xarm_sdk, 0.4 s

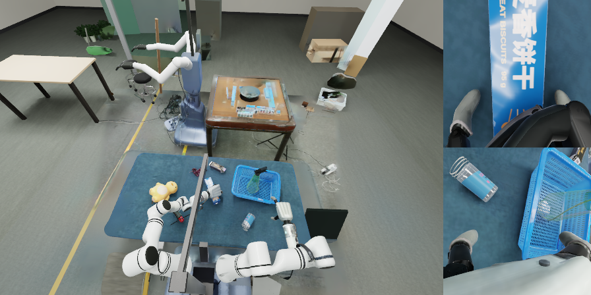R 328 -393 201, 43 39 -82, 88 1 47, 106, tips 0 67 144, -10 161 153, -14 80 84, -31 80 76, -48 86 70. L 501 -9 30, 16 7 -98, 40 -92 -1, 89, tips 19 70 141, 31 151 145, 27 79 93, 41 82 81, 57 89 63. Camera -101 -62 1304, 64 0 -77, 2 -100 2
right.set_servo_cartesian([328.0, -393.2, 201.4, 150.1, -19.5, 101.7])
right.set_gripper_position(850)
right.move_thumb(-0.2, 66.6, 143.6)
right.move_index(-10.3, 161.5, 152.6)
right.move_middle(-14.2, 79.6, 83.9)
right.move_ring(-30.9, 80.0, 76.0)
right.move_little(-47.9, 85.6, 69.5)
left.set_servo_cartesian([500.6, -9.0, 29.8, -179.7, -9.9, 23.4])
left.set_gripper_position(714)
left.move_thumb(19.2, 69.6, 141.1)
left.move_index(31.4, 151.2, 145.3)
left.move_middle(27.5, 79.0, 92.6)
left.move_ring(41.2, 81.6, 80.5)
left.move_little(57.2, 89.4, 63.4)

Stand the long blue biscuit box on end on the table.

left.set_servo_cartesian([500.3, -8.9, 23.0, -180.0, -10.0, 22.7])
left.set_gripper_position(356)
left.move_thumb(15.9, 85.8, 130.1)
left.move_index(33.7, 131.3, 146.1)
